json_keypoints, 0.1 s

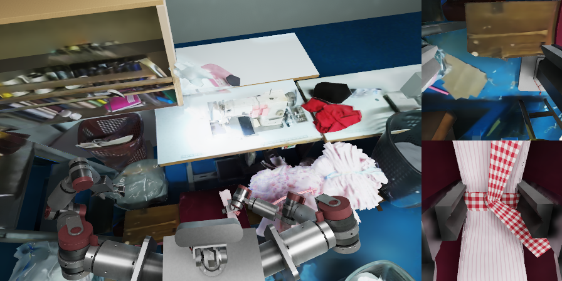R 304 -130 -246, 21 3 -98, 18 -98 1, 39. L 315 462 145, -2 -1 -100, 3 -100 1, 82. Camera -120 -11 1279, 53 -2 -85, -9 -100 -3
{"right": {"points": [279.3, -133.6, -128.8, 299.1, -100.6, -246.3, 309.9, -158.8, -245.9]}, "left": {"points": [317.1, 463.6, 265.2, 316.4, 411.2, 145.8, 313.7, 513.1, 144.6]}}

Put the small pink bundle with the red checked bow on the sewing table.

{"right": {"points": [280.0, -133.4, -114.8, 303.7, -120.4, -232.2, 307.1, -140.1, -231.9]}, "left": {"points": [317.1, 463.7, 265.2, 316.4, 411.3, 145.8, 313.6, 513.3, 144.6]}}
